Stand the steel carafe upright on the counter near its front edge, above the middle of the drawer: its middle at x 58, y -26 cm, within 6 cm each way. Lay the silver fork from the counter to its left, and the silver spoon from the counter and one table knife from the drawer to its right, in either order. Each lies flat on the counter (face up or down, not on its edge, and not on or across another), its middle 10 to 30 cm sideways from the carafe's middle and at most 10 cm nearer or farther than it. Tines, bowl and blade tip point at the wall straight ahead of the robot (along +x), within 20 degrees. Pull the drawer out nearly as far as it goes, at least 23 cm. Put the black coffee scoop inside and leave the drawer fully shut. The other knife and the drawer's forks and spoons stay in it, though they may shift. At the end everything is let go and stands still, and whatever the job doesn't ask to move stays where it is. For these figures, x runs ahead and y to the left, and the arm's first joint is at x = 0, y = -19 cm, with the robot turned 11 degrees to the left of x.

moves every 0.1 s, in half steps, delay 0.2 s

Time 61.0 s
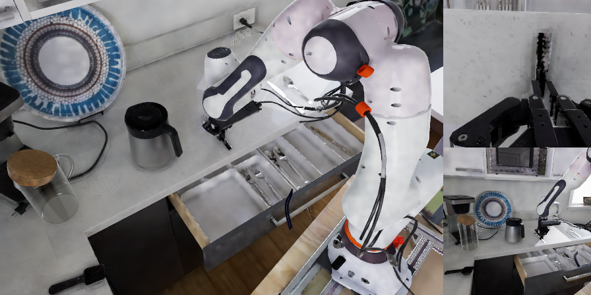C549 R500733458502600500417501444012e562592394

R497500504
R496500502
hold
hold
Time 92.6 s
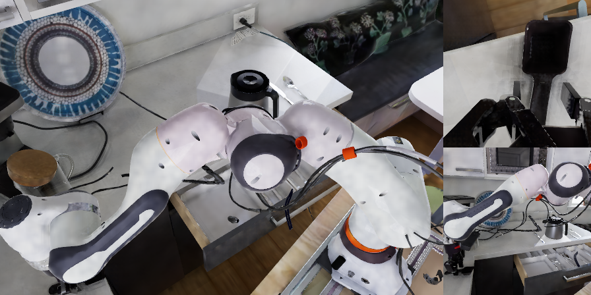C549 R407732331503600501531500405050e516627358

R483512494
R487508496
R490504497
R492500499
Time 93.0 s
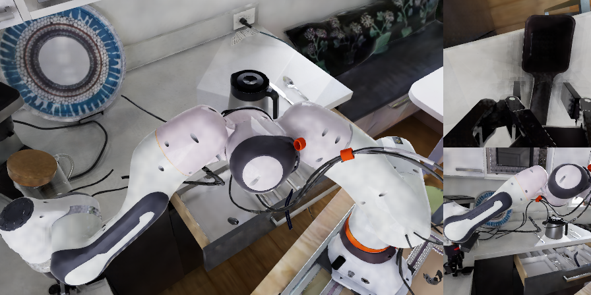C549 R406733330501600501531500405050e516628358

R494498501
hold
hold
R504500501
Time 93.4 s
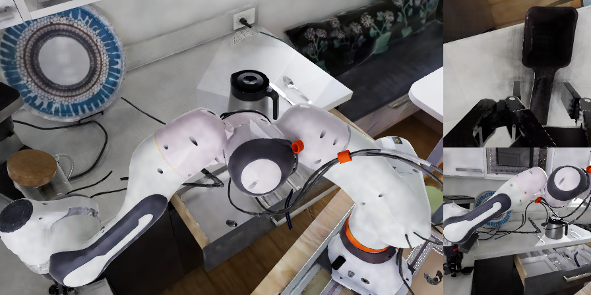C549 R404734330500600500531500405050e515629357

R504500501
R506500501
R504500499
R504500499
R504500499
R504498501
R504498501
R504498501
R504498501
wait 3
R502498500500500500460
R502498500500500500460
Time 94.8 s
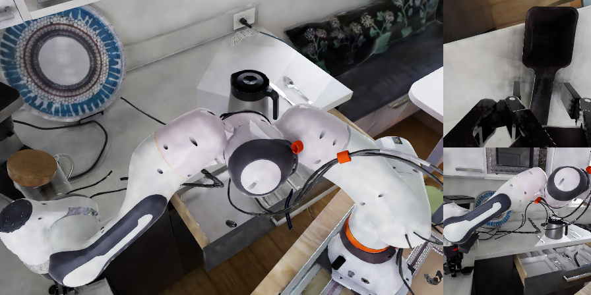C549 R405734330500600501531500405050e515629357

R502498500500500500460
R502498500500500500463
R502498500500500500473
R502498500500500500480
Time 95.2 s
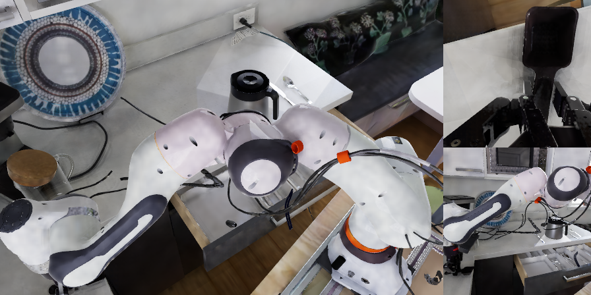C549 R405734330500600501531500405024e515629357

R502498500500500500480
R502498500500500500480
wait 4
R506470503
R511442507
R525426519500502498490
R542420529
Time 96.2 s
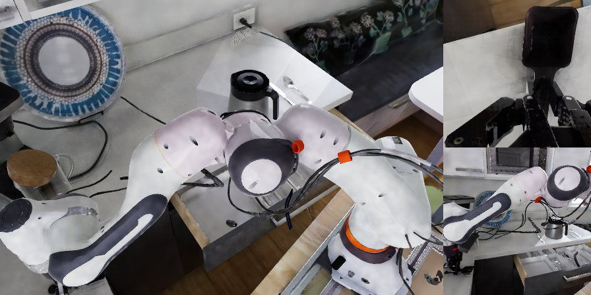C549 R405732330500600501531501405021e516628358

R564446540496506499490
R579472551494506497490
R589494553494508499490
R589506553494508501490
